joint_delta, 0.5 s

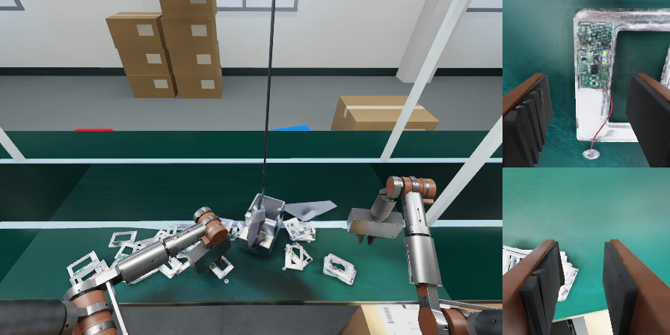R joints -72 86 111 -93 -5 107 0, 618 -398 128, 7 -8 -99, -18 -98 6, 23. L joints -114 -102 129 -61 -8 86 -98, 572 137 26, -1 0 -100, 72 -69 -1, 44. Torso joints 581. Base. Camera 153 1 865, 75 0 -66, 0 -100 0

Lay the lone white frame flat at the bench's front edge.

R500500500500500500500499 L492517535509469485480501 B500500500
